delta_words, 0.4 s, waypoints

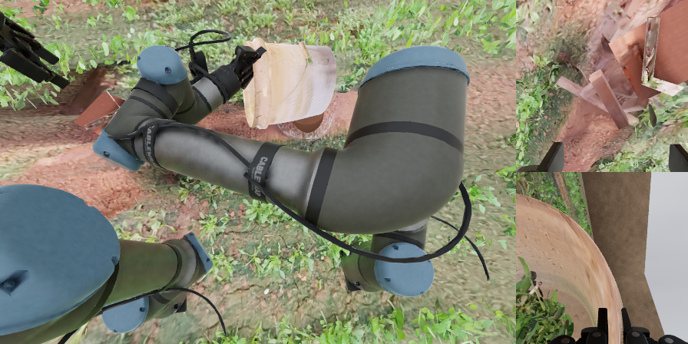R -6 409 506, 67 2 74, 10 -99 -7, 12. L -466 348 389, 19 97 12, -57 1 82, 87. Camera 775, -3 93 37, 100 3 0

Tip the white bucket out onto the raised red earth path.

R left 11 down 10 near 3 tipaway 1 ccw 1 tipright 2 close 11 L right 0 open 1
